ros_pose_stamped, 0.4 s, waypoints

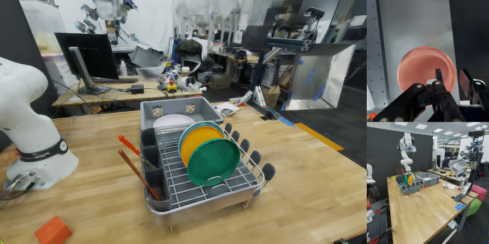R 39 298 82, -34 -16 -93, 11 97 -21, 30. Camera 180 578 496, 80 -24 -54, -28 -96 2
pose: {position: {x: 0.0385, y: 0.2975, z: 0.0822}, orientation: {x: -0.070, y: -0.979, z: 0.096, w: 0.166}}
gripper: {position: 0.0295}

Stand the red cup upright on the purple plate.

pose: {position: {x: 0.0363, y: 0.3005, z: 0.0796}, orientation: {x: -0.075, y: -0.977, z: 0.097, w: 0.177}}
gripper: {position: 0.0299}
